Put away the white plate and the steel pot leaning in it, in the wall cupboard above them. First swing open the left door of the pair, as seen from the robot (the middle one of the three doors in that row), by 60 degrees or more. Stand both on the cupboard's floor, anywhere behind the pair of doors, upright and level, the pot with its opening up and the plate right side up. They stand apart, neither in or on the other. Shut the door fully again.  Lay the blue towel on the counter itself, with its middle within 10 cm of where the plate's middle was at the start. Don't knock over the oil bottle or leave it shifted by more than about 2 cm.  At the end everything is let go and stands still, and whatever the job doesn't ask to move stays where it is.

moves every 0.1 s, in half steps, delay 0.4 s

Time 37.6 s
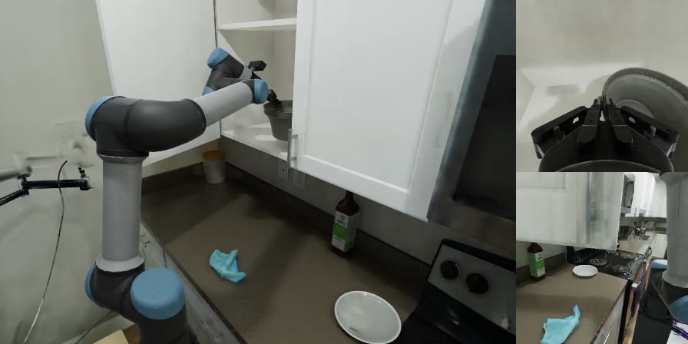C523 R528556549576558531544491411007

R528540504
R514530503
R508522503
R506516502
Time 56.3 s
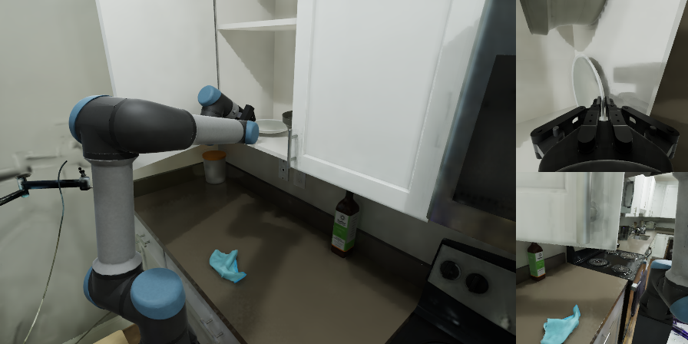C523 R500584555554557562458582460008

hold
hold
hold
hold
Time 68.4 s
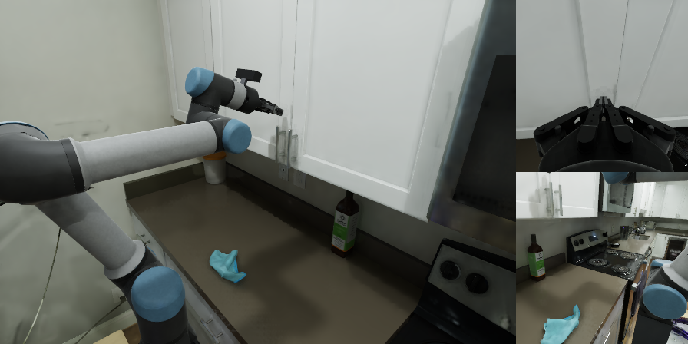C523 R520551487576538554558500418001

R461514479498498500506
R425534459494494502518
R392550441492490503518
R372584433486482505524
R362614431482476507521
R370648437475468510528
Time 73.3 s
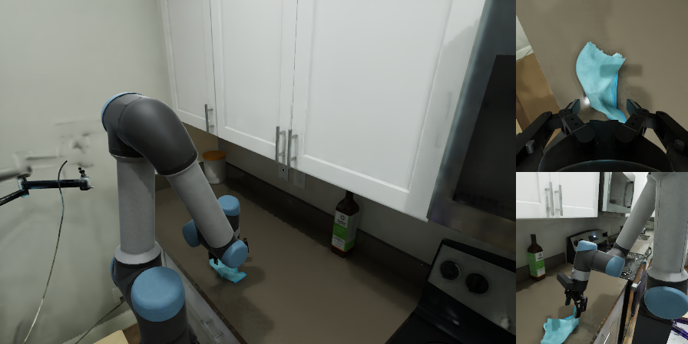C523 R475694476495597524597499525085

R494538506
R496526504
R496514502500500502460
R498508500500500502460
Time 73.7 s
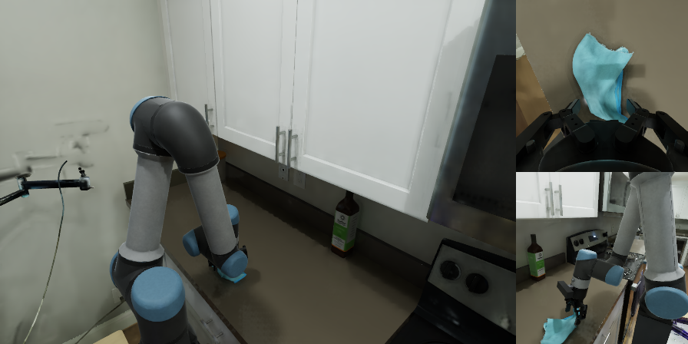C523 R474702477495597524597499525085

R498504500500500502460
hold
R500502500500500500460
R500500498500500500460
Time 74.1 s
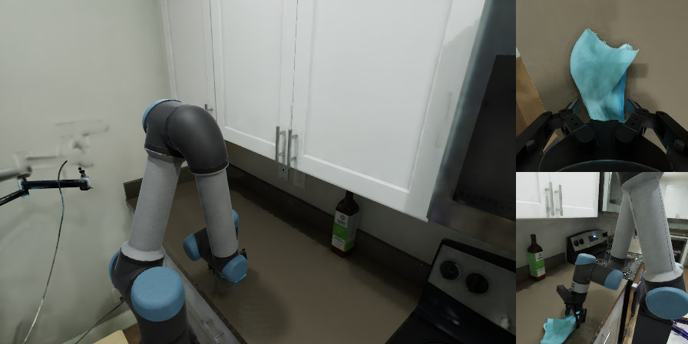C523 R473704478494597524597500525085

R500500498500500500460
R500500498498500500460
hold
hold
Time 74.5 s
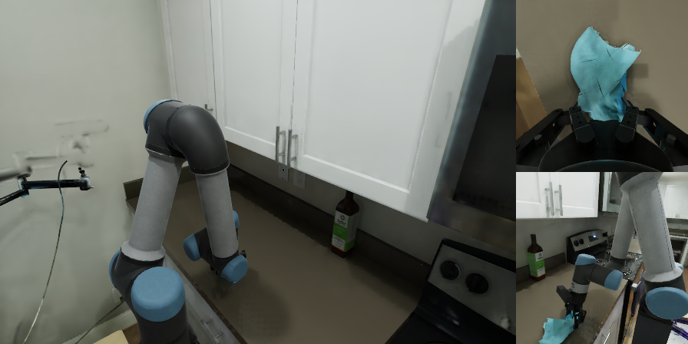C523 R473705478494597524597500525063

hold
hold
R500478498
R500456498
R500424498
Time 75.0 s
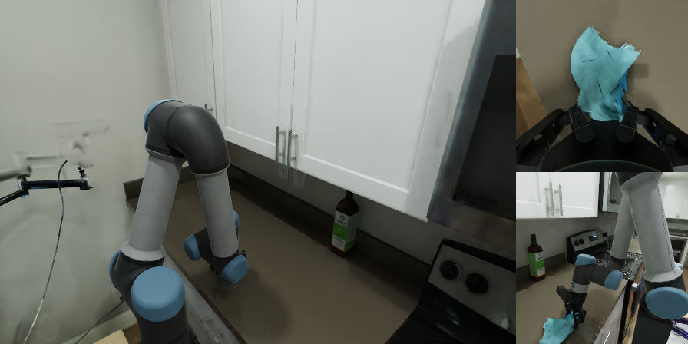C523 R473705478494597524597500525063

R500398498
R500390498
R500390498
R498404498500502500460
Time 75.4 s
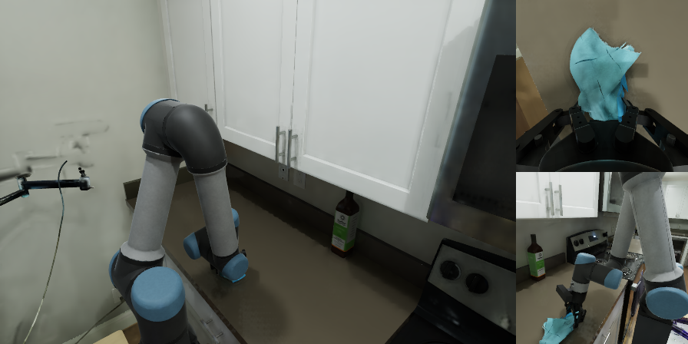C523 R473702478494597523597500525062

R498420498500502500460
R500444498500502500460
R500464500500500500461
R500478500500500498476
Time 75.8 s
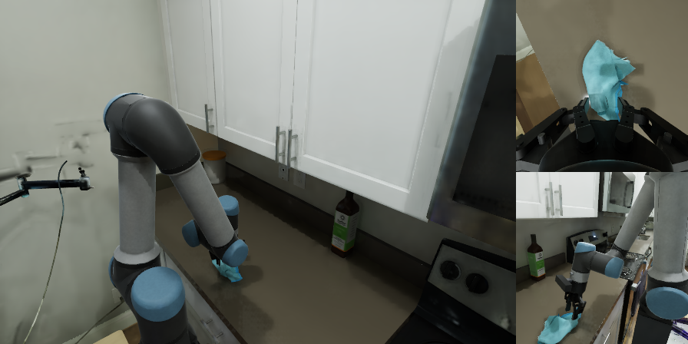C523 R473689478494597523597500525047

R500488500502500498484
R500492500502500498491
R500496500
hold
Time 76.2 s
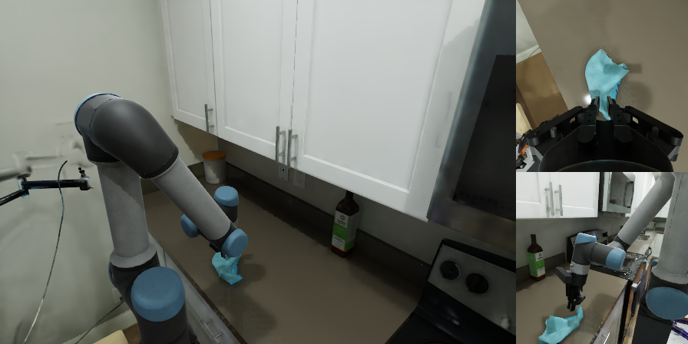C523 R473683477493597523597501525009

hold
hold
hold
hold
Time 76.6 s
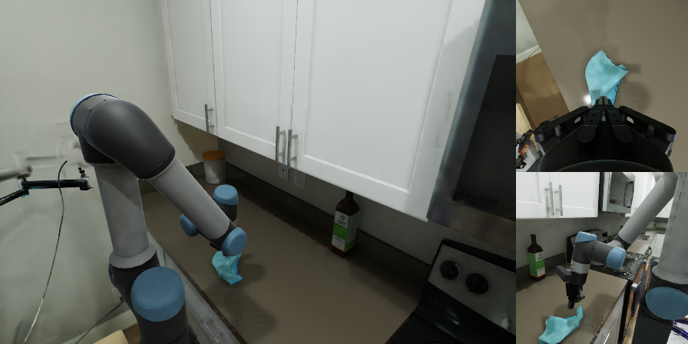C523 R473682478494597524597500525001

hold
R500500500500500500540
R500500500500500500540
R500500500500500500540
R500500500500500500540
R500500500500500500540
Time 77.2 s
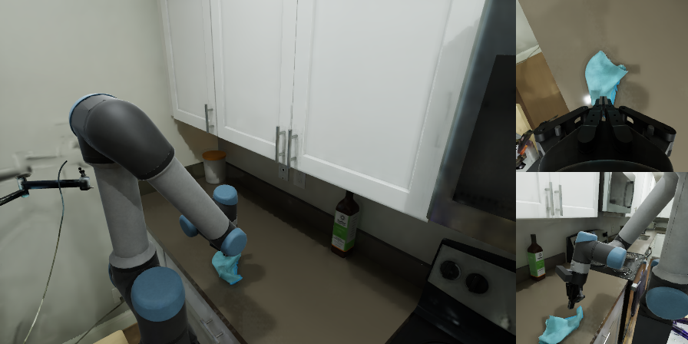C523 R473682477494597524597499525001

R500500500500500500540
R500500500500500500540
R500500500500500500540
R500500500500500500540
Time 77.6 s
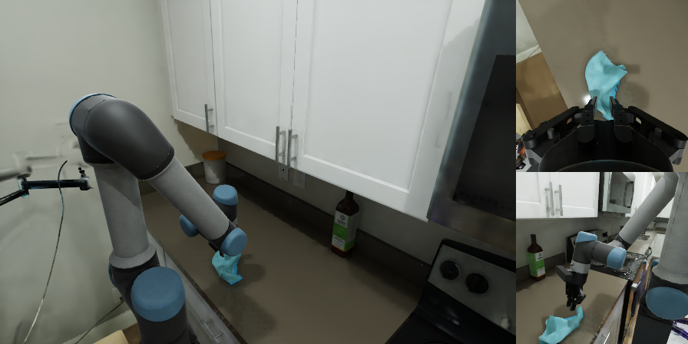C523 R473682477494597524597499525039

R500500500500500500528
R500500500500500500514
R500500500500500500505
hold
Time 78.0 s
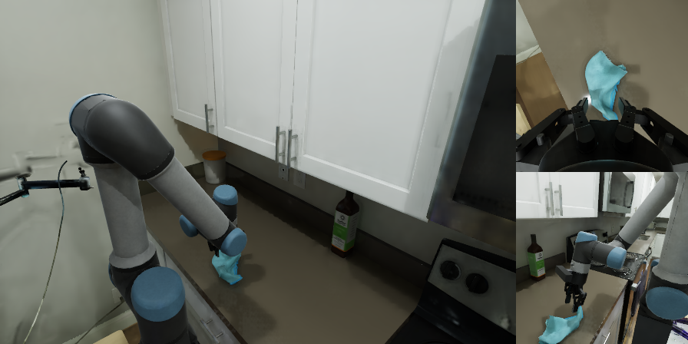C523 R473682477494597524597499525071

hold
hold
R500514498492500499500
R500530496486500497500
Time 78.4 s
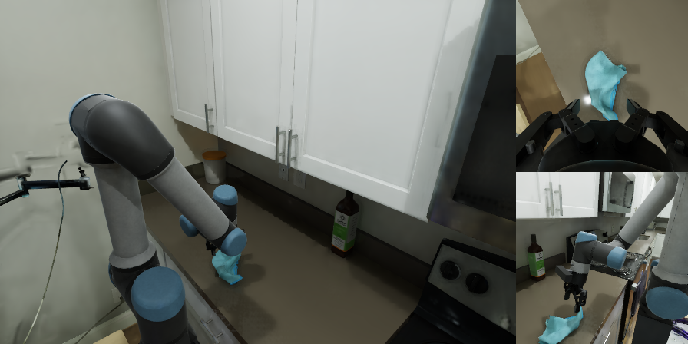C523 R473682477494597524597499525085

R499550492474500494500
R499568490466500492500
R499580492468500492500
R498586494472500494500
R500582496480500495500
R500578498488500497500
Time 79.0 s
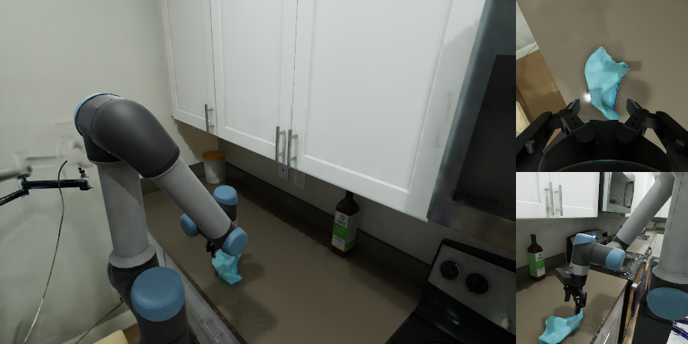C523 R473686477496598517597500525085

R500568500494500498500
R500560500
R500544502
R498530500
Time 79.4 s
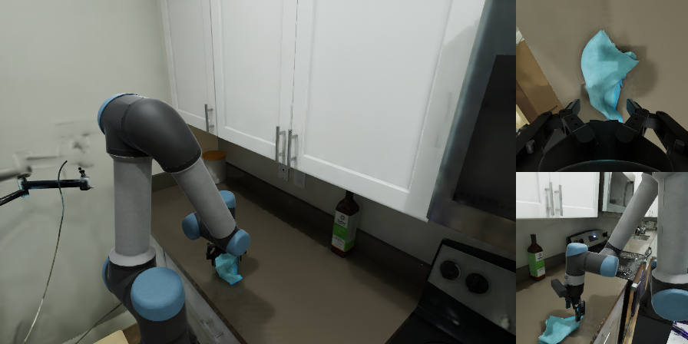C523 R473696476498600506597500525085

R498518500
R498510500
R498504500
hold
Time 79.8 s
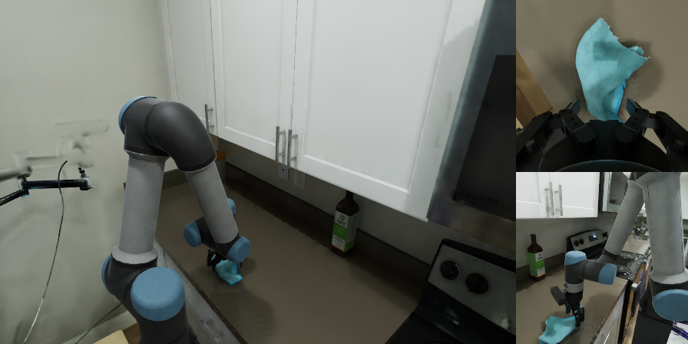C523 R473703476499600506597500525085

hold
hold
hold
hold
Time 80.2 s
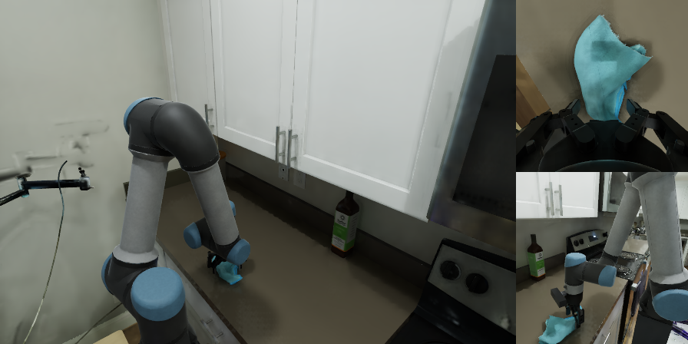C523 R473704476499600506597500525085

hold
R500506500
R500514500
R500518500
R500520500
R500520500
R500518500
R500512500
R500508498
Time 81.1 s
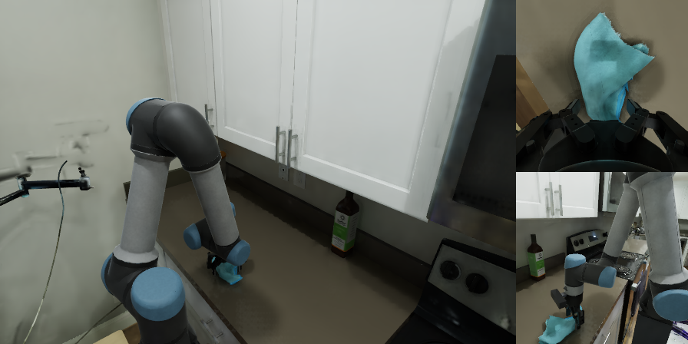C523 R473705476499600505597500525085

R500504498498500500477
R500502498498500500477
R500500500500500500477
hold
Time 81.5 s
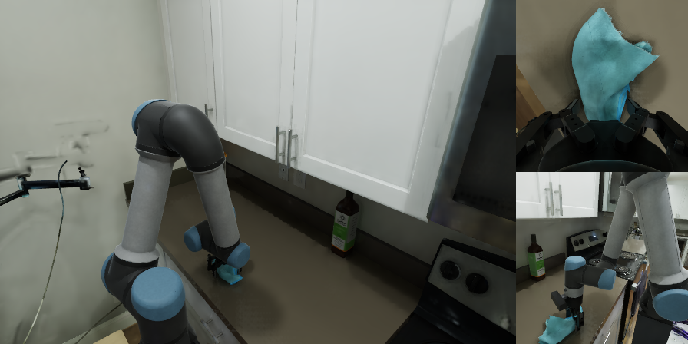C523 R473707476499600505597500525085

R500500500500500500486
R500498500
R500494500
R500496500
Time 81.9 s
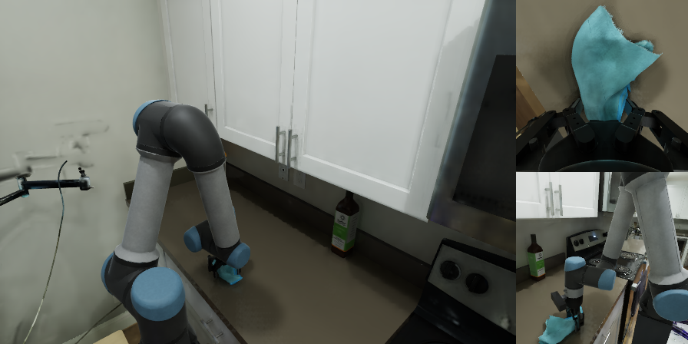C523 R473707476499600505597500525063

R500496500
R500496500
R502496502
R502496502
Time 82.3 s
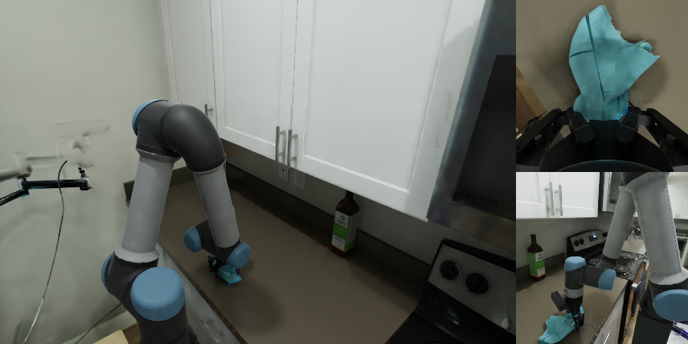C523 R473707475499600504597500525062

hold
R502494500500500500487
R502494500500500500487
R500492500500500500474
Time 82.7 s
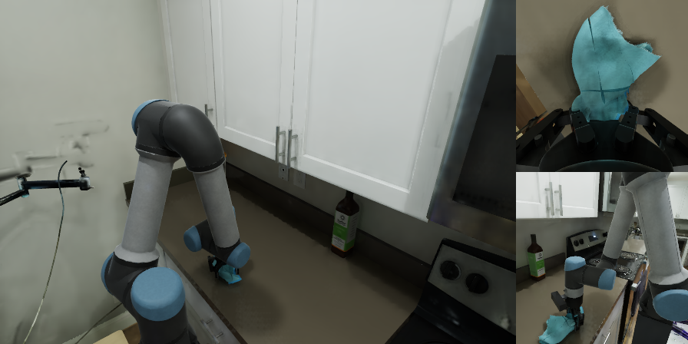C523 R473707475499600504597500525062

R500490500500500500474
R502492500500500500460
R502494500500500500460
R502496500500500500460
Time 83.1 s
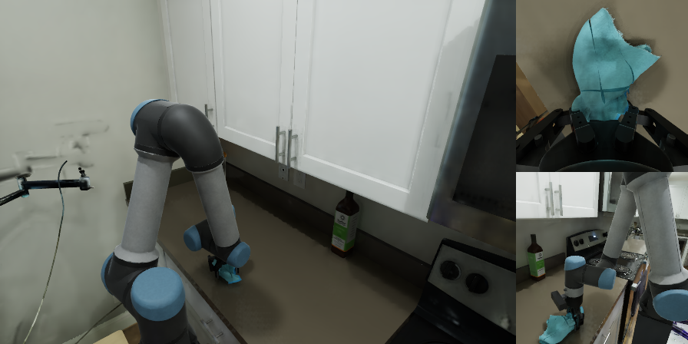C523 R473706475499600504597500525057

R502498500500500500464
R502500500500500500472
R502500500500500500487
R502500500500500500495
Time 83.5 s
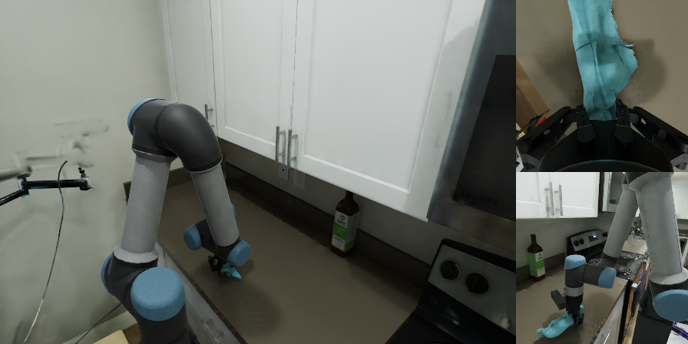C523 R473705475499600504597500525028

R500500500
hold
hold
hold
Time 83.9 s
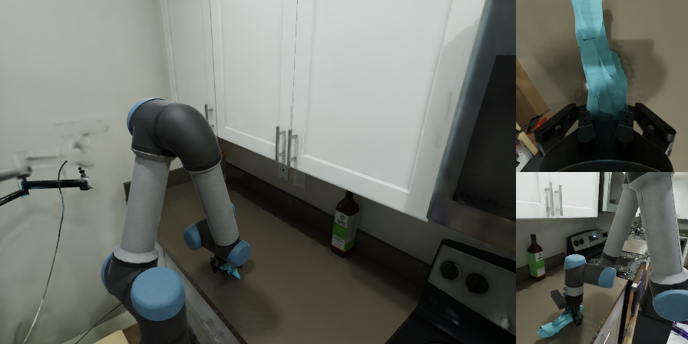C523 R473705475499600504597500525000

hold
hold
hold
R504476498508502503500
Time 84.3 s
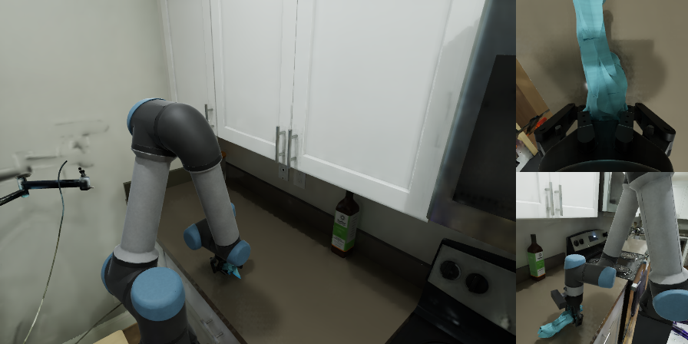C523 R473705475499600504597500525000

R506452496514504503500
R510430497522506505500
R512414495528508506500
R512418495528508506500
R510426495526508506500
R506448496518506505500
R504468496512504503500
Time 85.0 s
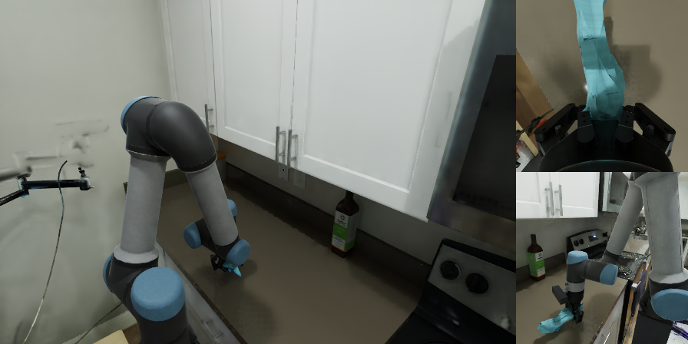C523 R474699475497599511597500523000

R502482498506502502500
R500492498
R498496498
hold
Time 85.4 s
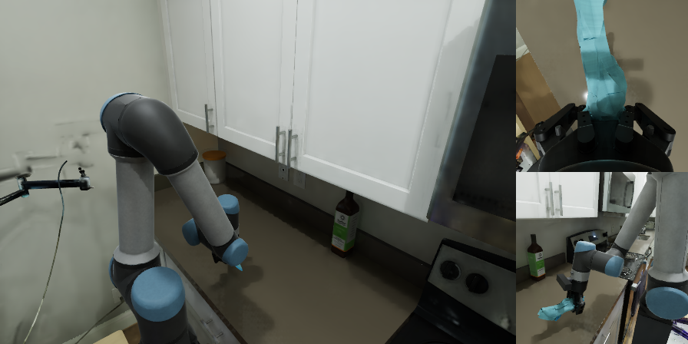C523 R475691475496598521598500520000

hold
hold
hold
hold
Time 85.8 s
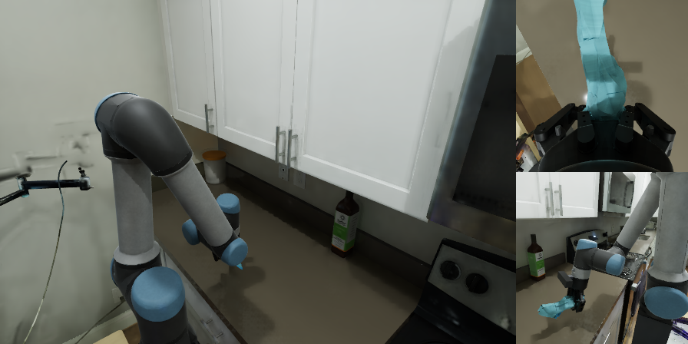C523 R476690475495597522598500519000

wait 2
R525500492500506500500
R547500483500512500500
R586500468500522500500
R619500454500530500500
R650500442500536498500
R671500433502542498500
R683502428502544500500
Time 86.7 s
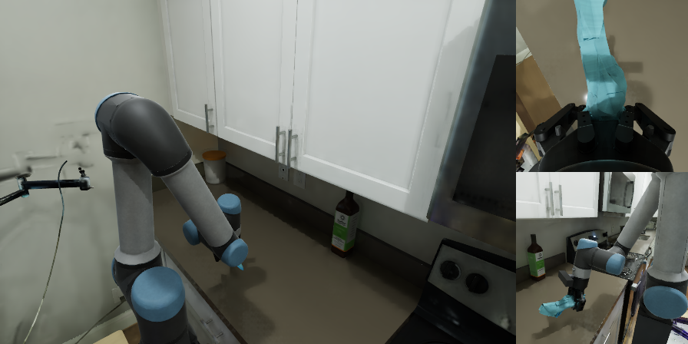C523 R479690473496597522599501516000

R689502426502548500500
R691502425502548500500
R694502423500550500500
R694502423500550500500
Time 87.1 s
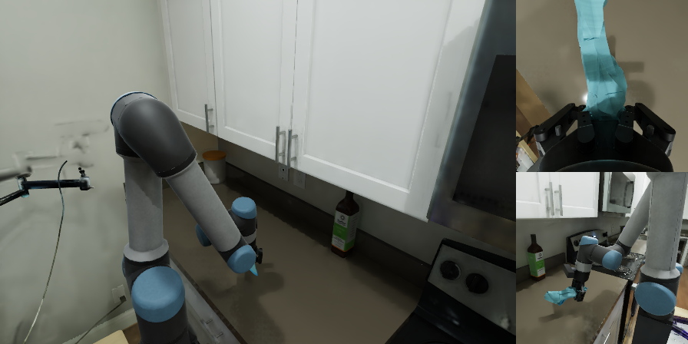C523 R497690466500597523600500501000

R694502423500550500500
R694502421500550500500
R696502421502550500500
R694504421502550500500
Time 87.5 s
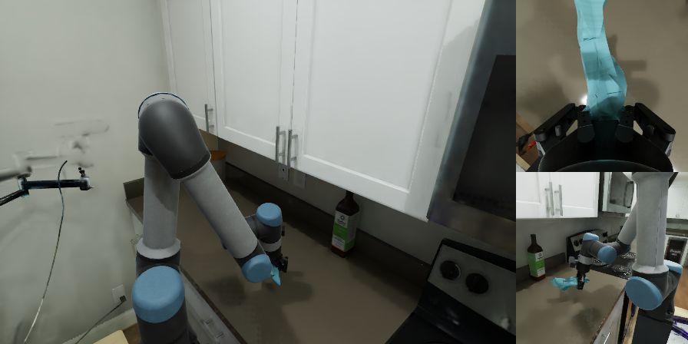C523 R519690458504597523598500481000

R694504421502548500500
R687508424500546500500
R681512426500544500500
R667520433498538502500
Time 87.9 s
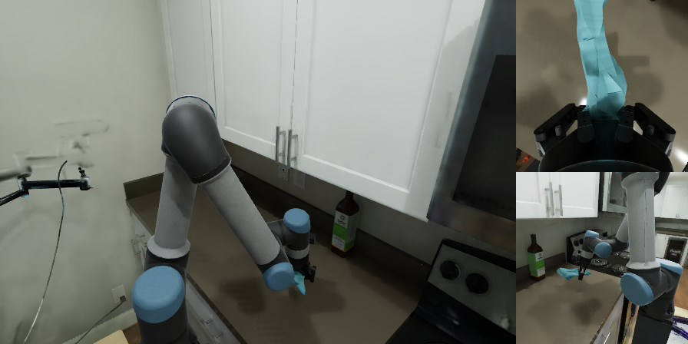C523 R543690448509597522592500461000

R655526436498534502500
R638534443496528504500
R624538448496524504500
R609542455494520504500
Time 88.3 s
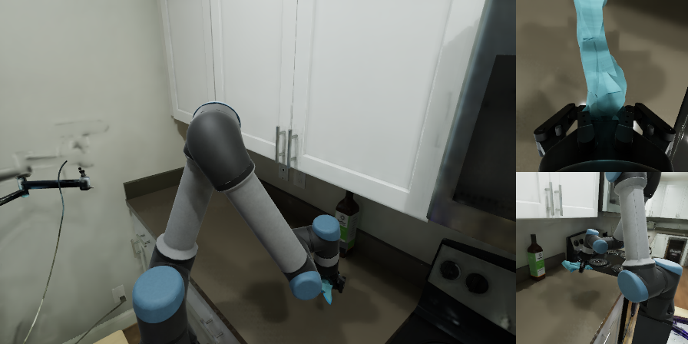C523 R565691440513597520583500444000

R601546459494518506500
R593546462494516506500
R589546464496516506500
R576542469496512504500
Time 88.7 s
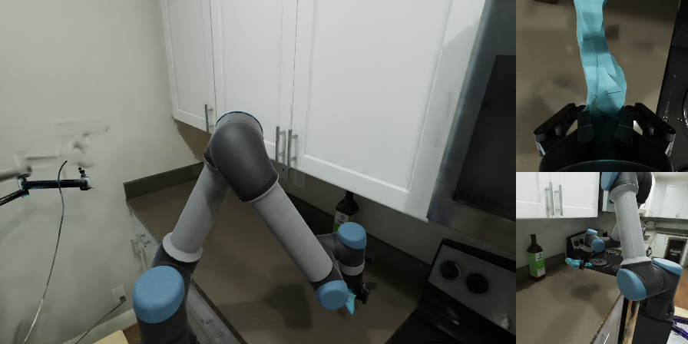C523 R581695433514598517576500435000

R566538472496512504500
R545528481498508502500
R529518486
R516512493
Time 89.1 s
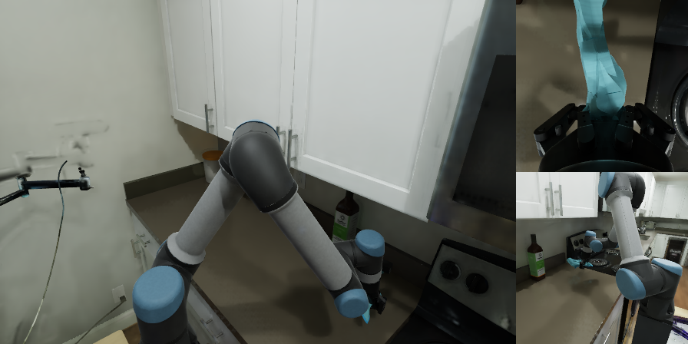C523 R592700429513598514572500431000

R510508495
R506506496
R504504498
R502502498
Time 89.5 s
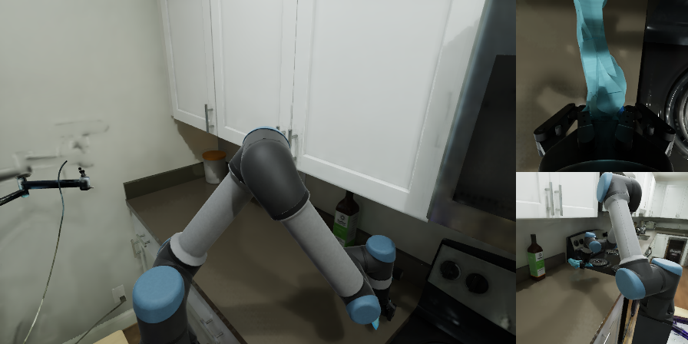C523 R597702427513598513570500429000

hold
hold
hold
hold
